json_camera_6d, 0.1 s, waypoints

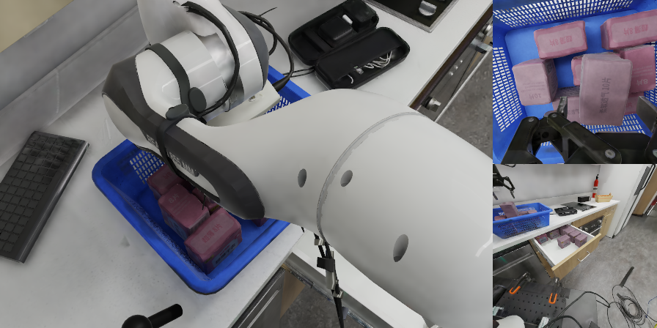R -61 -34 778, 7 51 86, -81 54 -25, 81. Camera 851, -4 -50 -87
{"arm": {"position": [-0.061, -0.034, 0.778], "rotation": [0.589, 0.675, -0.444, -0.805, 0.536, -0.253], "gripper": 0.081}}

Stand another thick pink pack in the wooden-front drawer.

{"arm": {"position": [-0.069, -0.024, 0.781], "rotation": [0.558, 0.707, -0.435, -0.829, 0.503, -0.245], "gripper": 0.081}}
